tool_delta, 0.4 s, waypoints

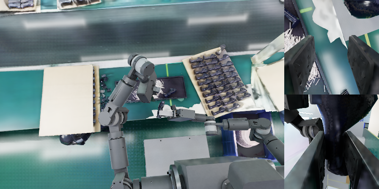R 100 946 162, -96 -27 6, -27 96 2, 17. L 64 939 252, 31 91 -27, -26 -19 -95, 32. Camera 1139, 0 96 27, 100 0 0

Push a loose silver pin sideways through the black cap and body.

R500500500500500500483 L411460533511481551501
